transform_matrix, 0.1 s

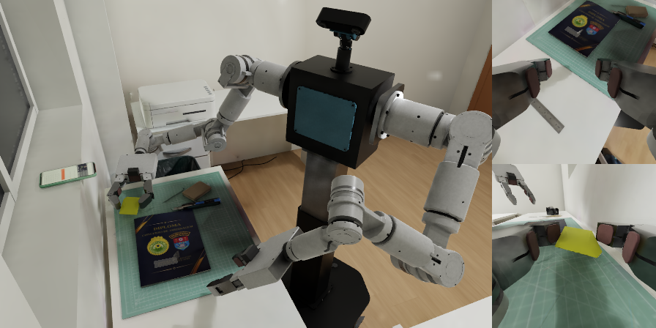R 560 -501 53, 70 70 -13, 70 -71 -5, 52. L 582 29 117, 9 -67 -74, -99 -11 -2, 102. Base. Head 0 46. Camera 1054 517 957, -62 -54 -56, -66 75 0
right matrix: 0.129 0.702 0.700 0.560 0.057 -0.710 0.702 -0.501 0.990 -0.051 -0.131 0.053; gripper: 0.052
left matrix: 0.073 -0.993 0.088 0.582 -0.738 -0.113 -0.665 0.029 0.671 -0.017 -0.741 0.117; gripper: 0.102
base: 0.000 0.000 0.000
head: 0.000 0.797

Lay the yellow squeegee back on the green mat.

right matrix: 0.160 0.692 0.704 0.563 0.071 -0.719 0.691 -0.489 0.985 -0.060 -0.164 0.056; gripper: 0.040
left matrix: 0.071 -0.994 0.089 0.582 -0.737 -0.112 -0.666 0.029 0.672 -0.018 -0.741 0.117
